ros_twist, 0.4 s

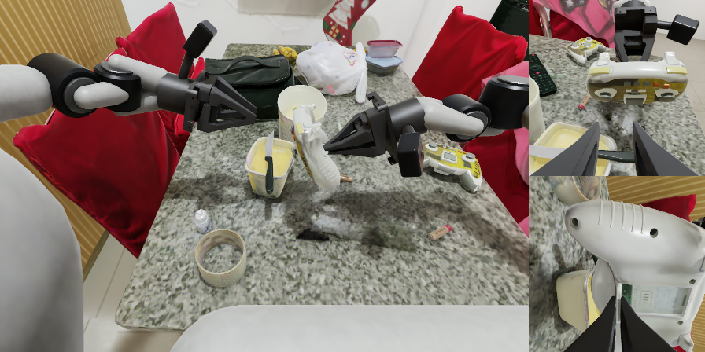R 393 -49 169, -4 90 -44, 20 43 88, 3. L 430 83 208, -6 -96 -27, -99 1 16, 27. Base. Camera 64 60 440, 70 0 -72, 0 -100 0

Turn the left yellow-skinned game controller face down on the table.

right_twist: {linear: {x: -0.040, y: -0.037, z: -0.058}, angular: {x: -0.68, y: -0.10, z: 0.10}}
right_gripper: {position: 0.000}
left_twist: {linear: {x: 0.011, y: 0.010, z: -0.011}, angular: {x: 0.65, y: -0.18, z: -0.18}}
left_gripper: {position: 0.028}
cmd_vel: {linear: {x: 0.000, y: 0.000}, angular: {z: 0.000}}
